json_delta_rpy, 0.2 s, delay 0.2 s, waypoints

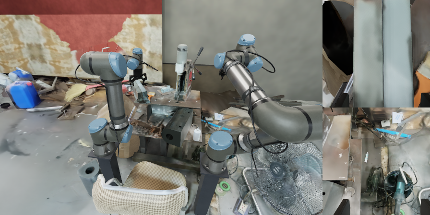R 379 -429 479, 47 0 -88, -3 -100 -1, 88. L 551 269 303, 18 11 -98, 51 -86 0, 88. Camera -676 -146 906, 82 14 -55, 17 -99 0

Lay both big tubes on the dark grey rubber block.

{"left": {"position": {"x": 0.0, "y": -0.3, "z": -39.7}, "rotation": {"roll": -0.2, "pitch": 0.1, "yaw": -0.4}}}
